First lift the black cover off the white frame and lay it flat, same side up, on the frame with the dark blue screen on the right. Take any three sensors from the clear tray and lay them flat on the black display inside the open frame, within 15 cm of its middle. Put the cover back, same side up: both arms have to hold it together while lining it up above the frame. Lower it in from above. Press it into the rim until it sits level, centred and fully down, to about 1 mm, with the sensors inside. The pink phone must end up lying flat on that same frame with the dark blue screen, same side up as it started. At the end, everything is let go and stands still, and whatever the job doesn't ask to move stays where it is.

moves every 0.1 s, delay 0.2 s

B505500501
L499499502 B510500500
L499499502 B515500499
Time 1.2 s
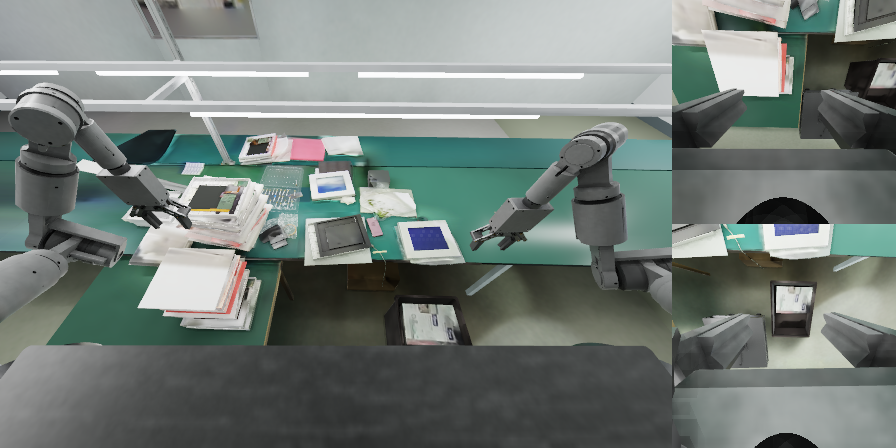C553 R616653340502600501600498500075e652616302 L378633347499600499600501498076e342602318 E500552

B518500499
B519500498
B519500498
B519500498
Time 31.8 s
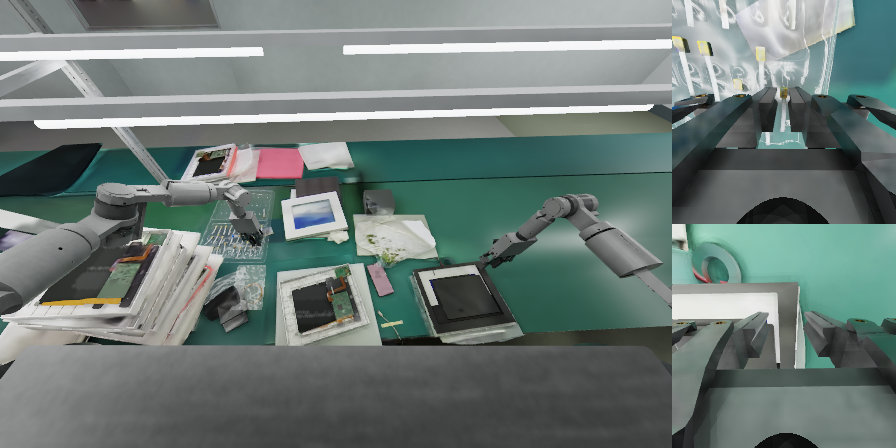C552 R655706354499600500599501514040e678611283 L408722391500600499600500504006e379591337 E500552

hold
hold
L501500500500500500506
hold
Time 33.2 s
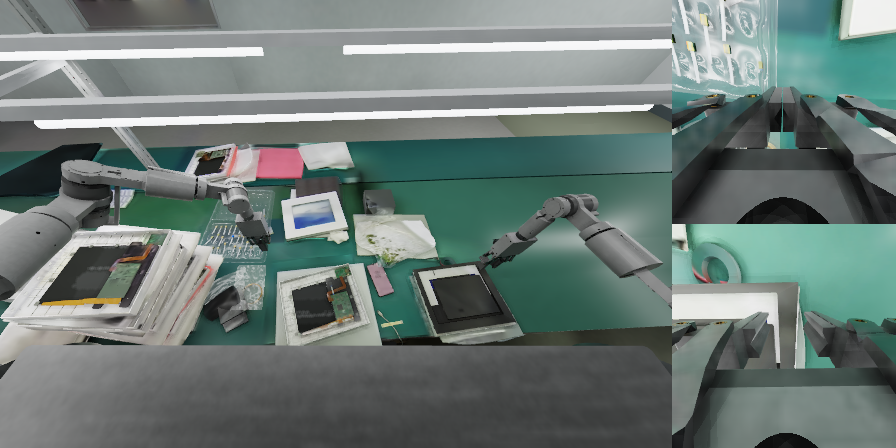C552 R655706354499600500599501514040e678611283 L429705371501600499599499514001e372578340 E500552

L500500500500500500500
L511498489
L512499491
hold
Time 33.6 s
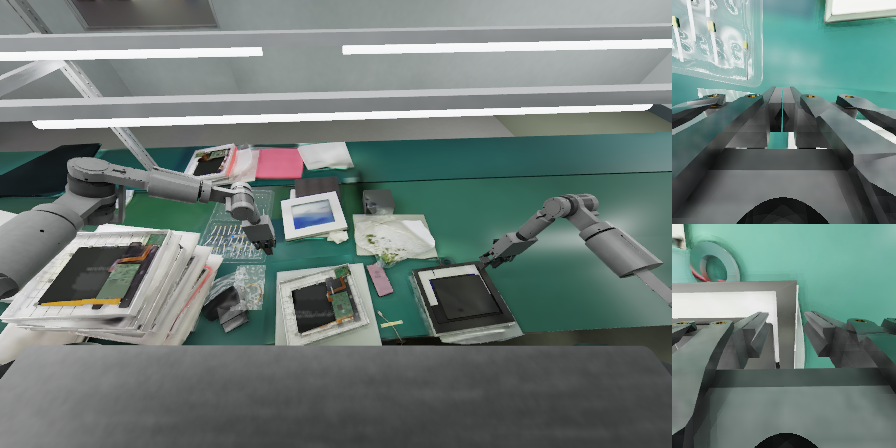C552 R655706354499600500599501514040e678611283 L437704365502600498599499514001e374577341 E500552

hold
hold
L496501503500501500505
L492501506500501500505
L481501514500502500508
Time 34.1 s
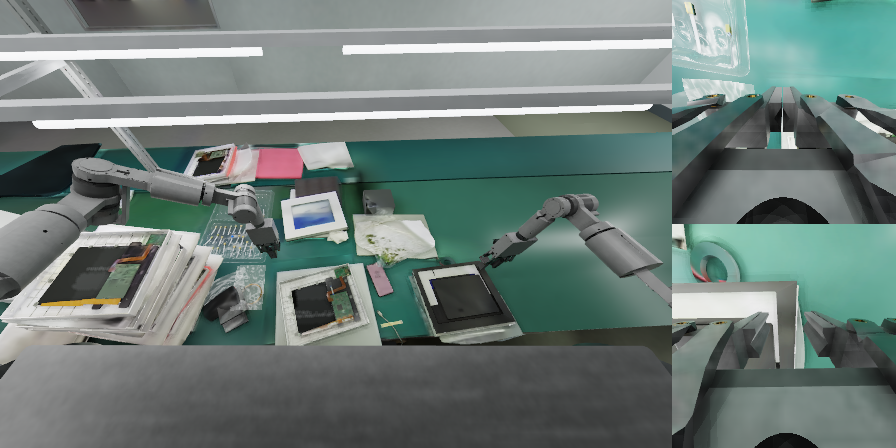C552 R655706354499600500599501514040e678611283 L435704366501600499599499513001e374577341 E500552

L472502520500504500508
L462507527500504501514
L456511532501505501511
L467517523501504500511
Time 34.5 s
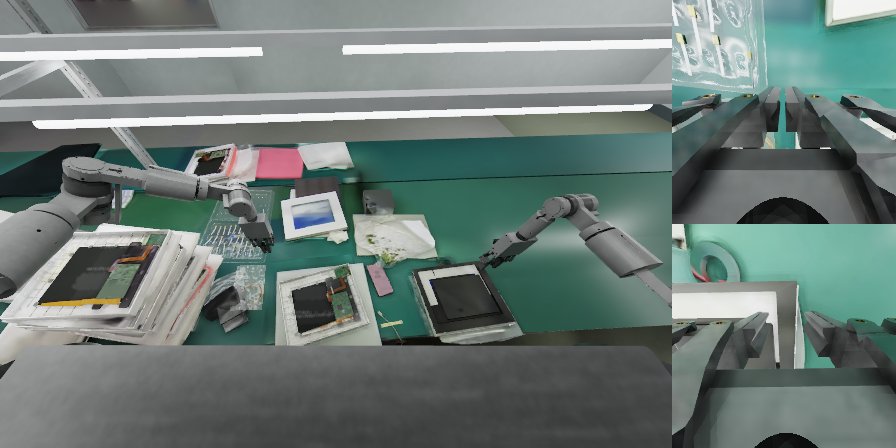C552 R655706354499600500599501514040e678611284 L422705377500600499600500506012e371578340 E500552

L477522515500502500506
L488517507
L498511500
L501505500
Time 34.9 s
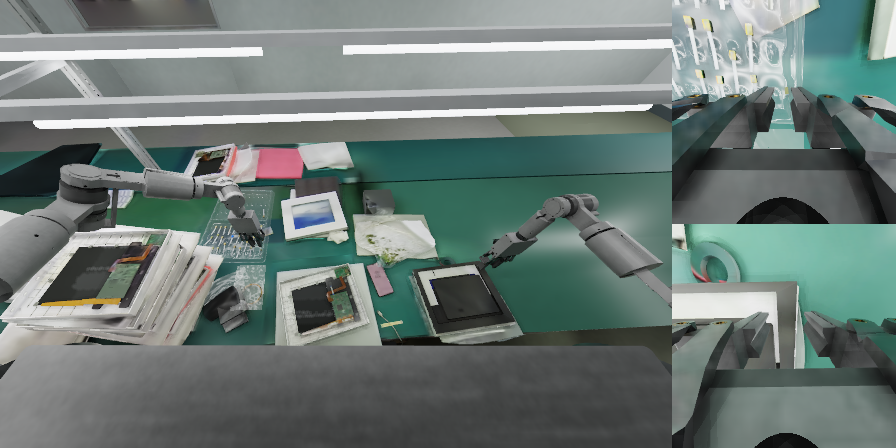C552 R655706354499600500599501514040e678611283 L411712384499600500600501504019e369580339 E500552

hold
hold
hold
hold
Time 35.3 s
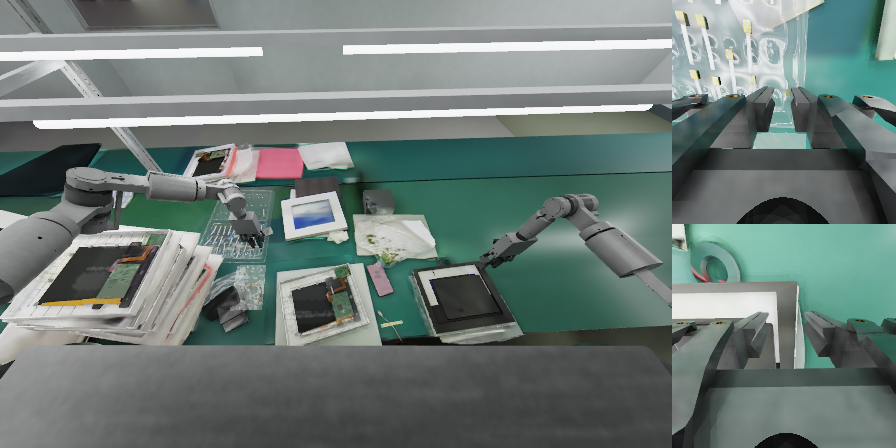C552 R655706354499600500599501514040e678611283 L413713383500600500600500504019e370581339 E500552

L501501496500499500500
L502501493500497500500
L503501492500497500500
L503501492500497500500
L503501492500497500496
L502501492500497500500
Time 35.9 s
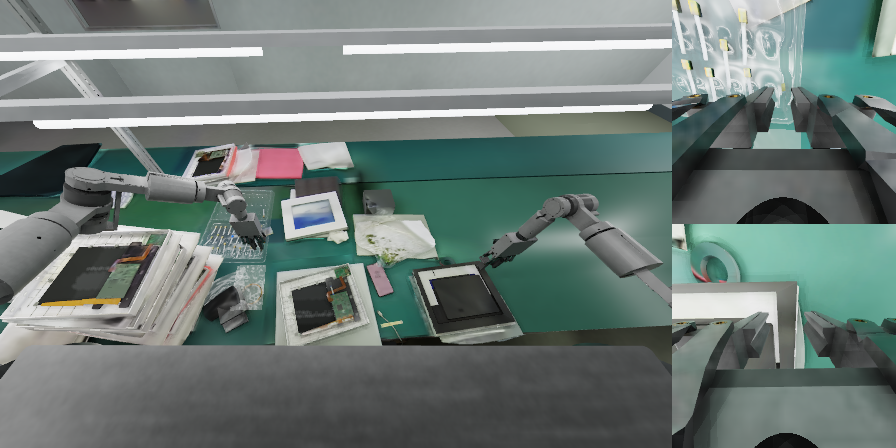C552 R655706354499600500599501514040e678611283 L415713380500600500600500508019e370581338 E500552

L502502492500497500500
L503502492500497500500
L503502492500497500500
L502502492500497500500
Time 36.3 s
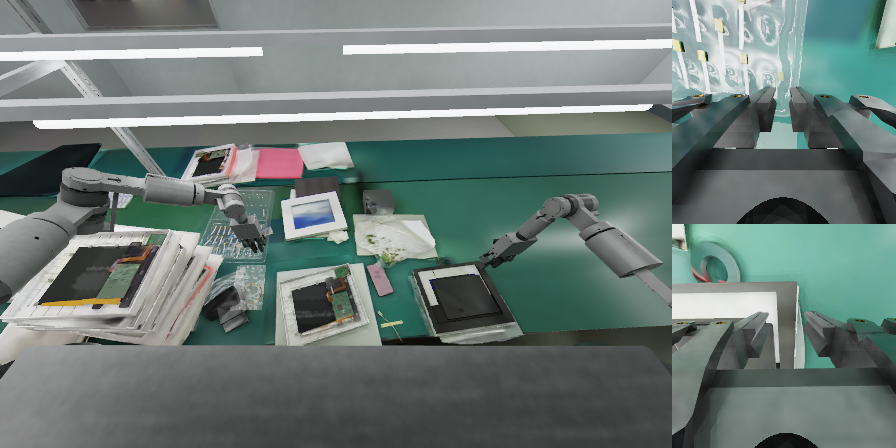C552 R655706354499600500599501514040e678611283 L416714376500600500599500514015e368581338 E500552

L502503493
L502504494500498500500
L501505497
L500505499
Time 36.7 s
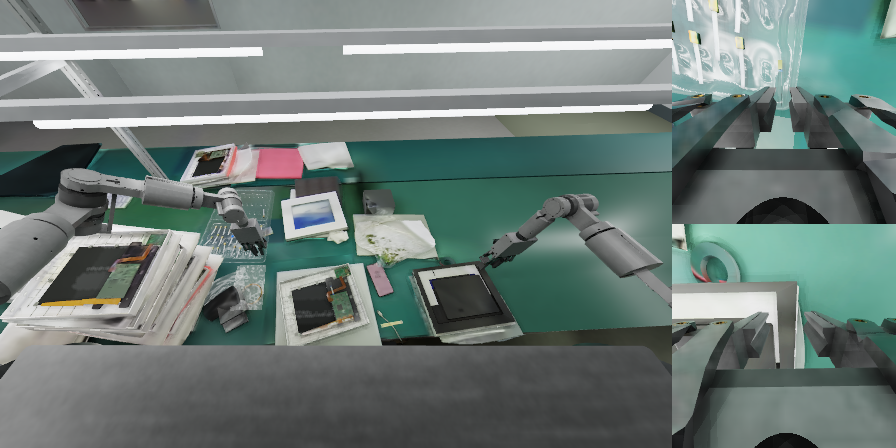C552 R655706354499600500599501514040e678611283 L417715373500600500598500517015e368582338 E500552

L500504500
L500503500
L500503499
L500503499
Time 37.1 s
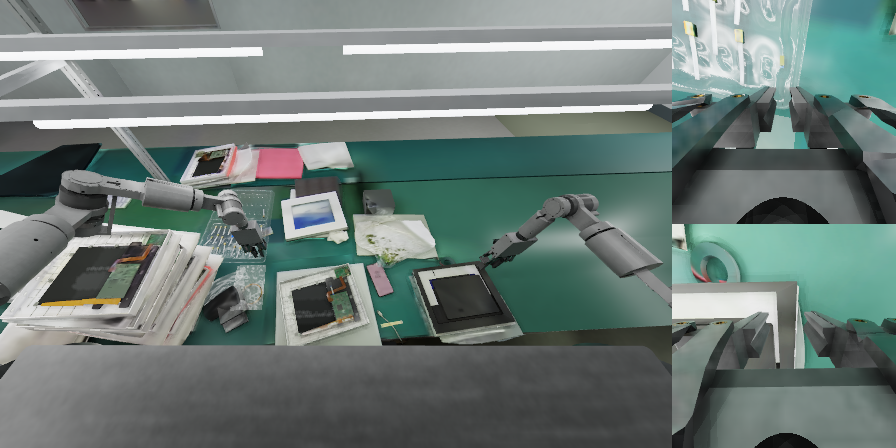C552 R655706354499600500599501514040e678611283 L416716373500600500598500518015e368583337 E500552

L500502500
L500502500
L500503500
L500503500
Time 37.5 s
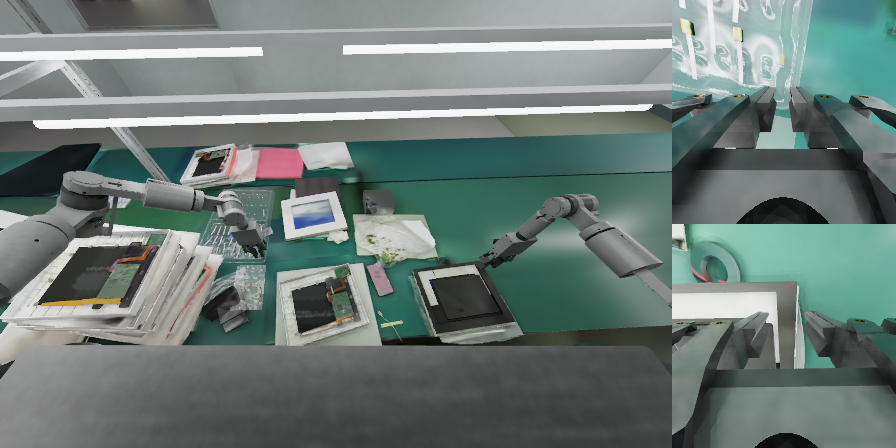C552 R655706354499600500599501514040e678611283 L416717373500600500598500518015e368583337 E500552

L500502500
L500502500
L500503500
L501503500
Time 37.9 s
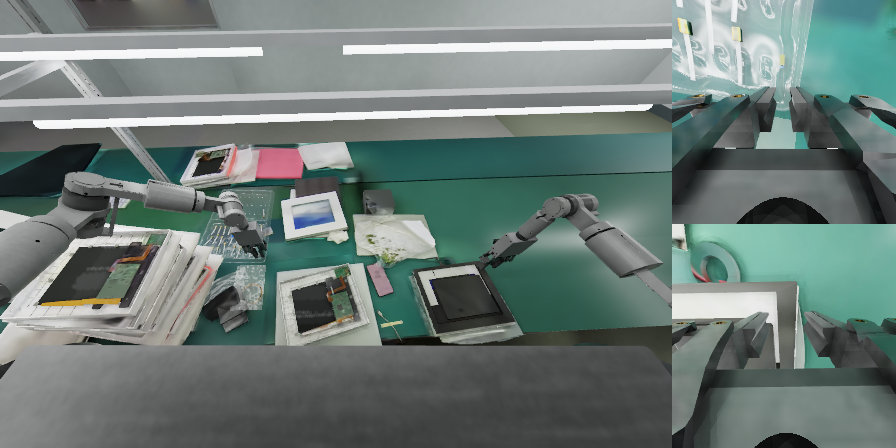C552 R655706354499600500599501514040e678611284 L416718373500600500598500518015e368584337 E500552

L501503500
L500500500
L500500500
L500500500
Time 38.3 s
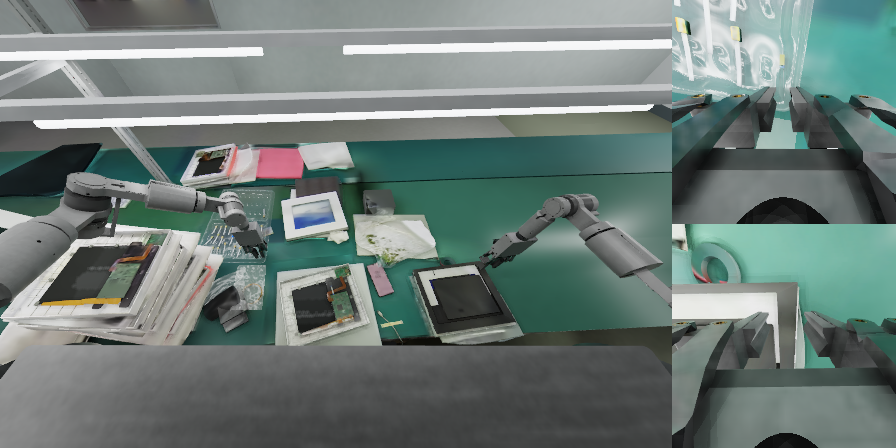C552 R655706354499600500599501514040e678611284 L416718373500600500598500517015e369584337 E500552

L500499499
L500499499
L500499500
hold
L500499500500500500486
L500499500500500500486
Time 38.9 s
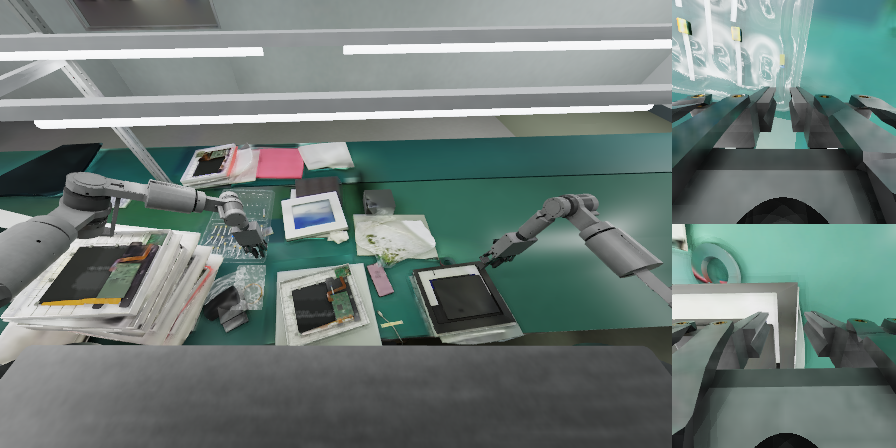C552 R655706354499600500599501514040e678611283 L417718373500600500598500517015e369584337 E500552

L500499500500500500493
hold
hold
hold
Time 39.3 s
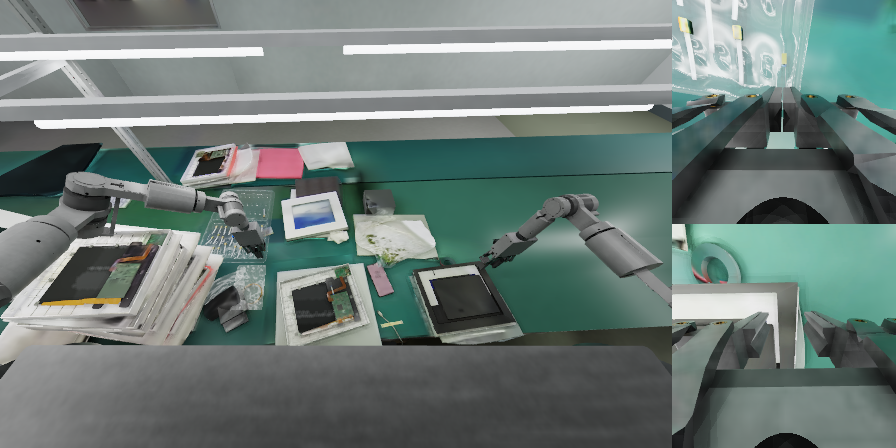C552 R655706354499600500599501514040e678611283 L417718373500600500599500517001e368583337 E500552

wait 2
L500497500
L500494500
L501494501500498500514
L502495501500497500510
L502497501500498500515
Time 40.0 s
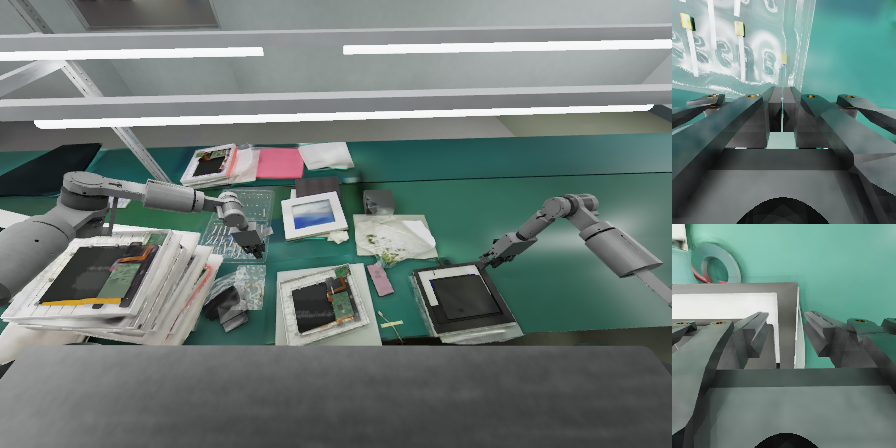C552 R655706354499600500599501514040e678611283 L416716372500600499598500519006e368583337 E500552

L502499501500500500508
L501500500500500500506
hold
hold
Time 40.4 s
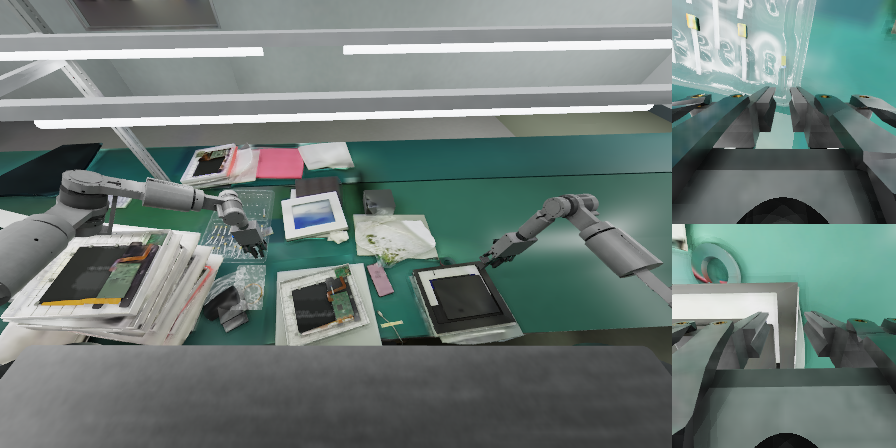C552 R655706354499600500599501514040e678611283 L417716372500600499598500520016e368582338 E500552

hold
L502501497
L503501494
L502503494
L501504495
L501505497
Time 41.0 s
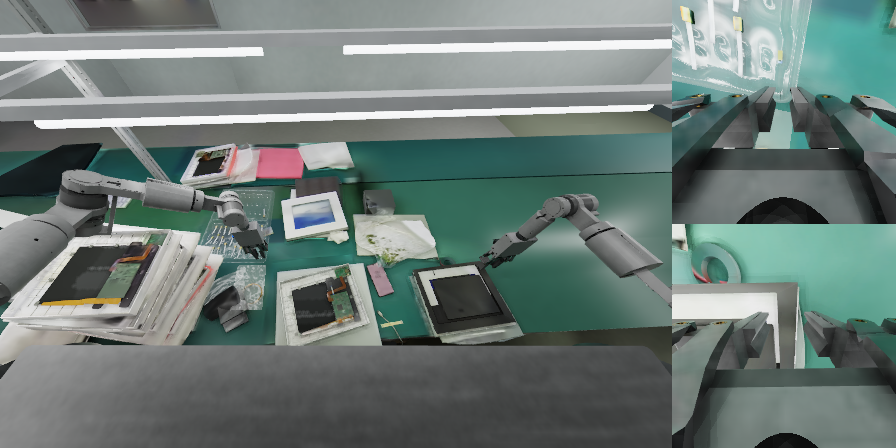C552 R655706354499600500599501514040e678611283 L418715371500600500598500520016e368583338 E500552

L500505499
L500504499
L500503499
L500503500
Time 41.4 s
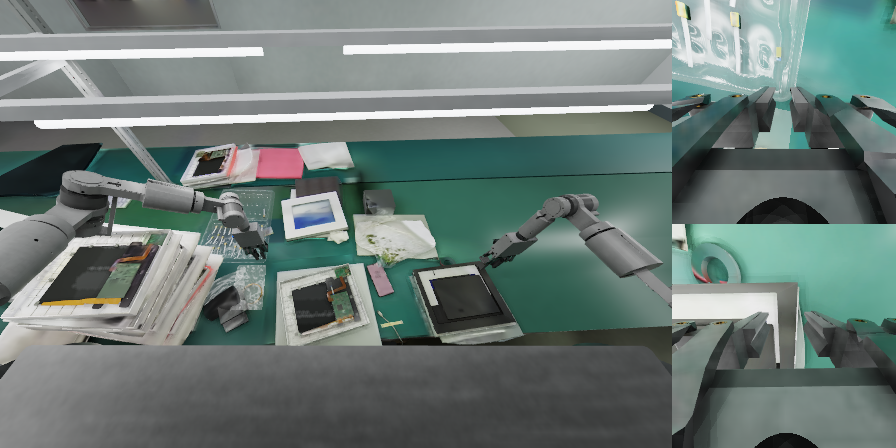C552 R655706354499600500599501514040e678611283 L418716370500600500598500520016e368583337 E500552

L500503500
L500503499
L500503499
L500502500
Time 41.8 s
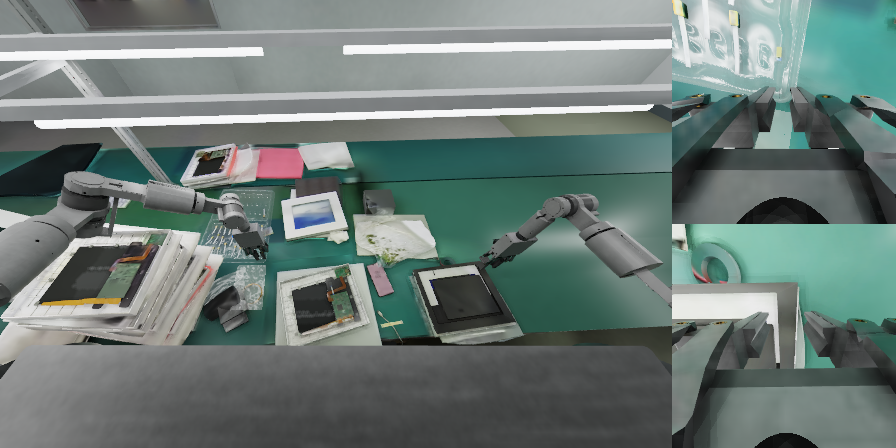C552 R655706354499600500599501514040e678611283 L418717370500600500598500520016e368583337 E500552

L500502500
L500503500
L500503500
L500503500
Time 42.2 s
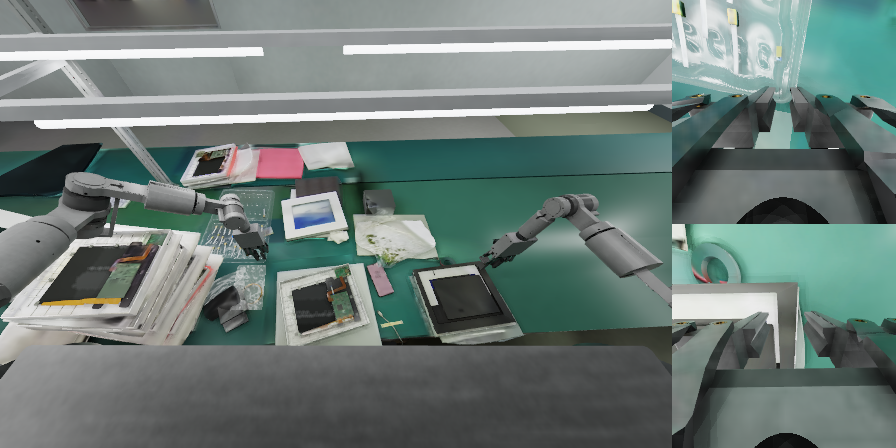C552 R655706354499600500599501514040e678611283 L418718370500600500598500521016e369584337 E500552

L500503499
L500500500
L500500500
L500500499
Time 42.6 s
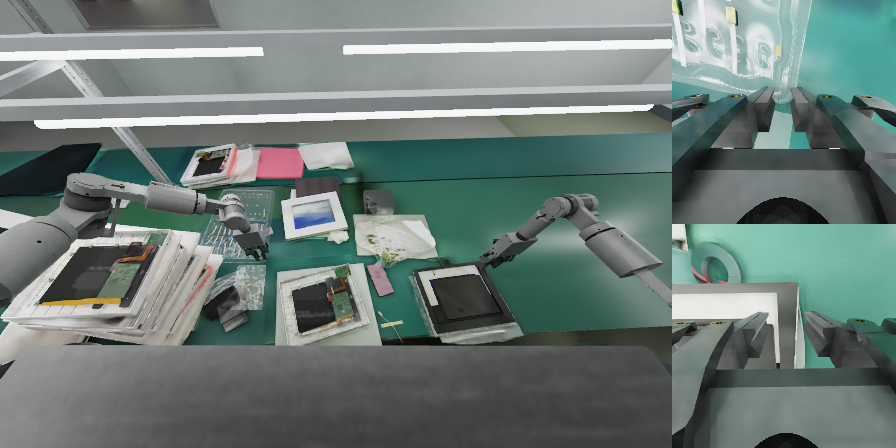C552 R655706354499600500599501514040e678611283 L419718370500600500598500521018e369584337 E500552

L500499499
L500499499
L500499500
hold
L499500500500500500483
L500499500500500500483
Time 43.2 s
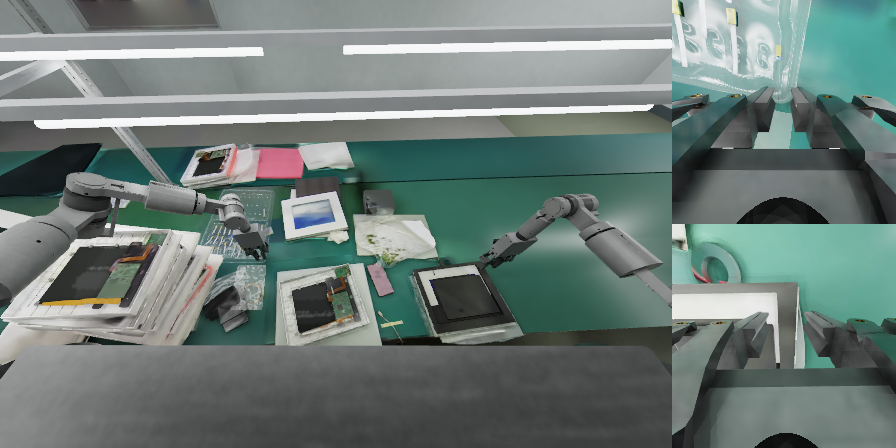C552 R655706354499600500599501514040e678611283 L418718370500600500598500521014e368584337 E500552

L501499500500500500491
hold
hold
hold
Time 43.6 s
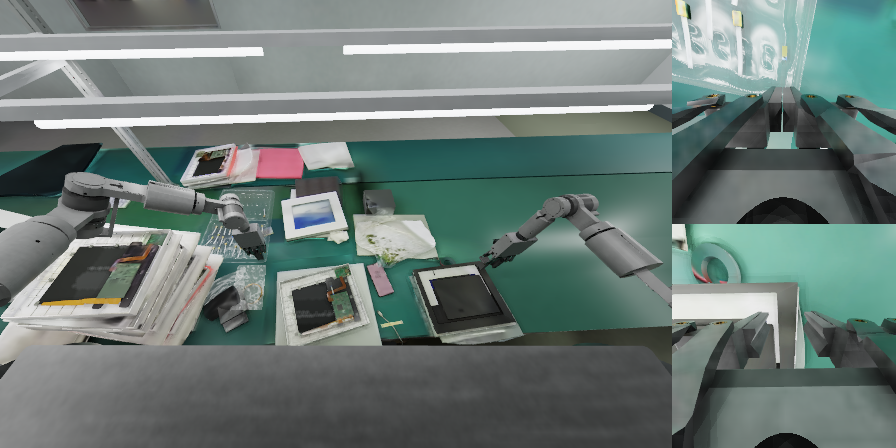C552 R655706354499600500599501514040e678611283 L418718371500600500598500521001e368584337 E500552

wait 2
L498500500
L496500500
L493499500
L492498500
L493496501
L495494501
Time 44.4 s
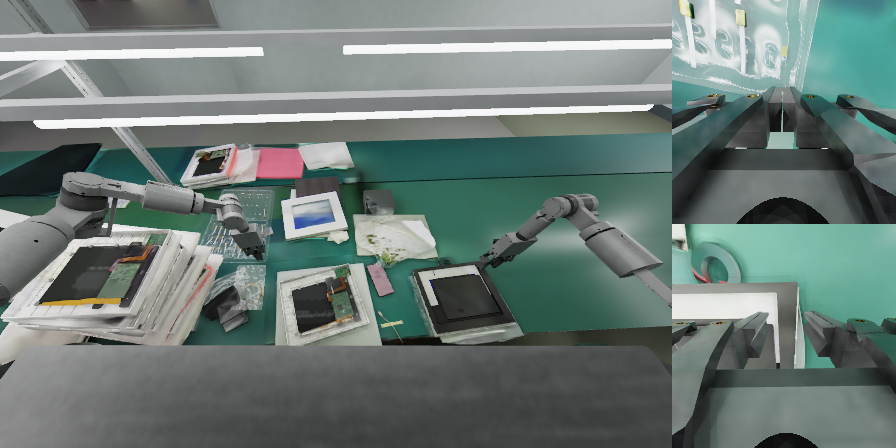C552 R655706354499600500599501514040e678611283 L416717370500600499598500520001e366583337 E500552

L497493501
L498492501
L500495501
hold
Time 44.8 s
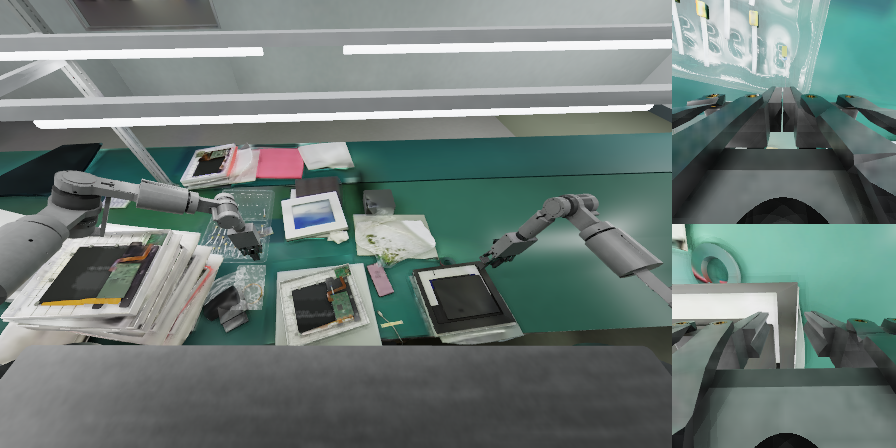C552 R655706354499600500599501514040e678611283 L414715369500600499598500520001e365582337 E500552

hold
hold
L500495500
L501490499
L508482494500501497500
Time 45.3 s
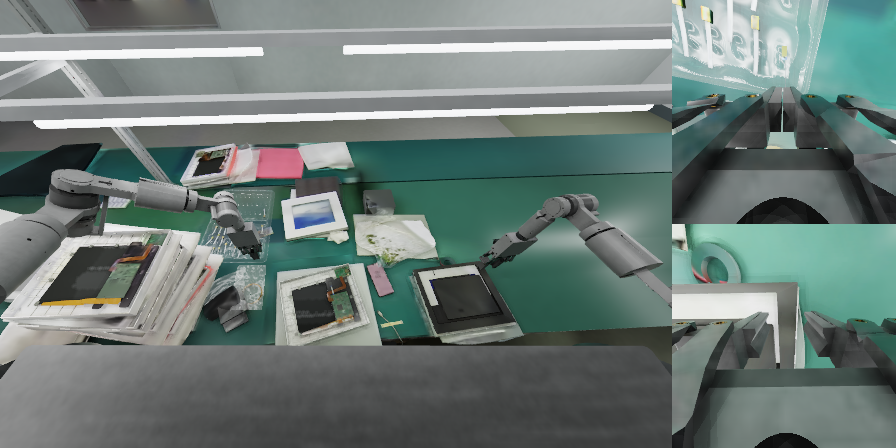C552 R655706354499600500599501514040e678611283 L414714369500600499598500520001e363580337 E500552

L514475488500503496500
L523477480500506493500
L533479472499508490500
L537485467499508489500
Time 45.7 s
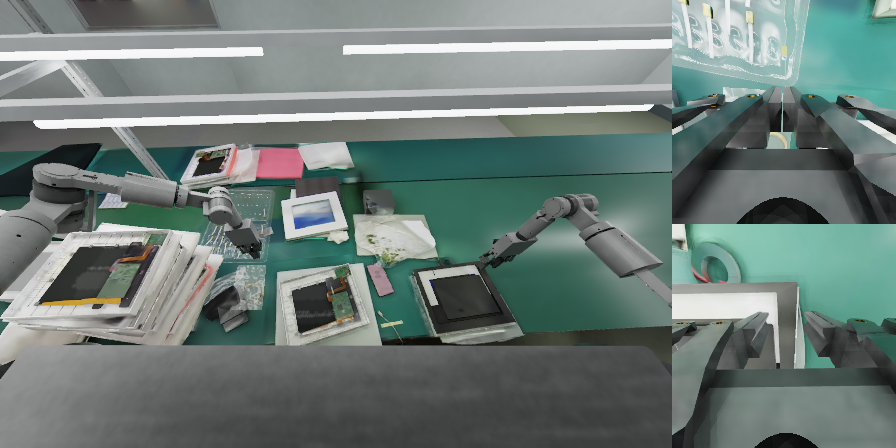C552 R655706354499600500599501514040e678611283 L421704364506600498599494515001e359577336 E500552

L538491466499509489500
L539495465499509488500
L538497465499509488500
L538499464499509488500
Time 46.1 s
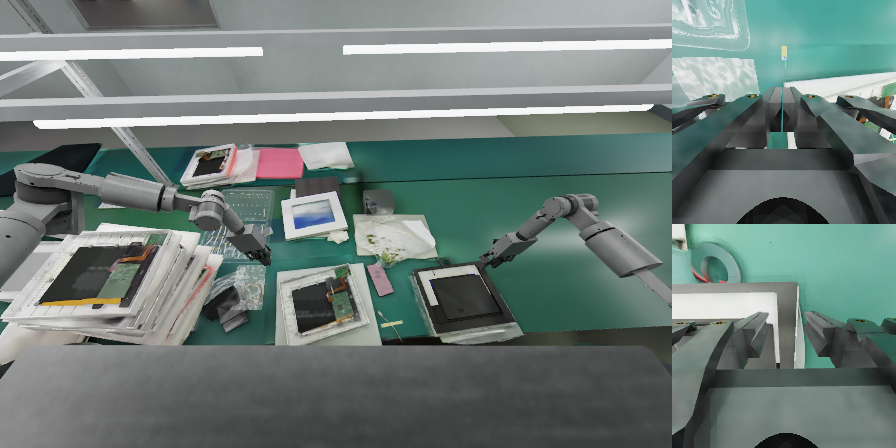C552 R655706354499600500599501514040e678611284 L440699348525597495597475501001e354577334 E500552

L540500463499509488500
L539502464499509489500
L540503463498510488500
L539507464498509488500
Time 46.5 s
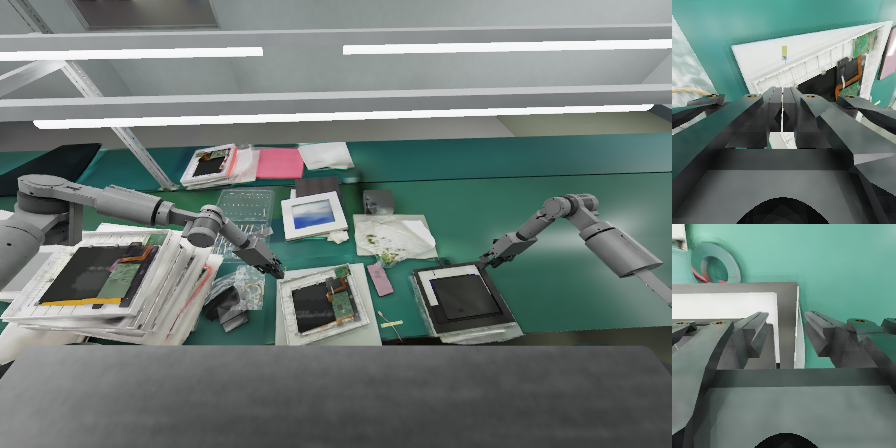C552 R655706354499600500599501514040e678611284 L454698336539592491591460490001e354583332 E500552

L540510463499508489500
L537515464499509489500
L536520465499509489500
L527524474499506492500
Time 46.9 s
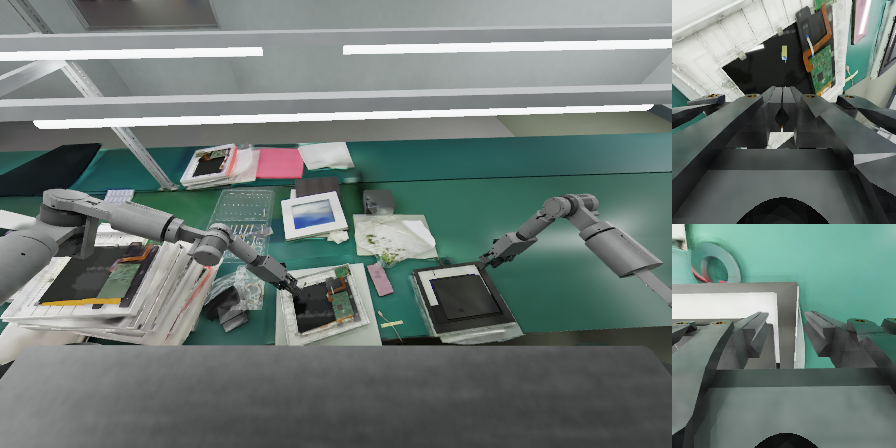C552 R655706354499600500599501514040e678611284 L471702320553583483580444477001e359591330 E500552

L519527481499504495500
L511524489499502497500
L505518494
L502512498
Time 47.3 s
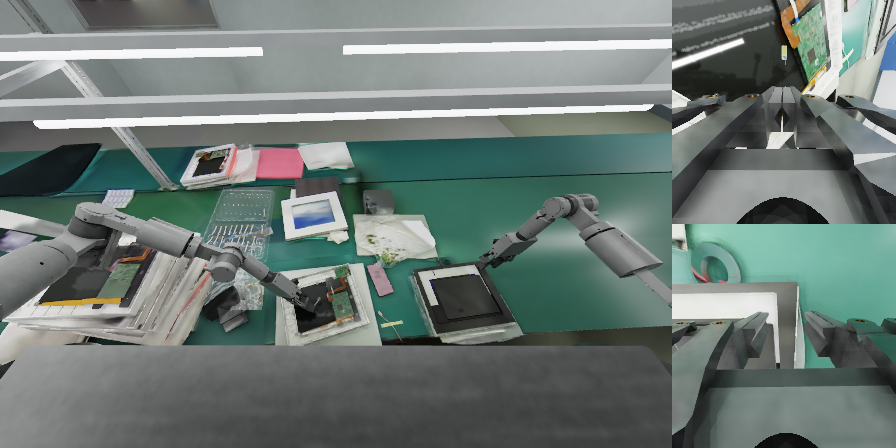C552 R655706354499600500599501514040e678611284 L481713312559578478572437472001e367599329 E500552

L501507498
L500504500499500500514
L500501500499500500513
L500500500500500500511e498504497
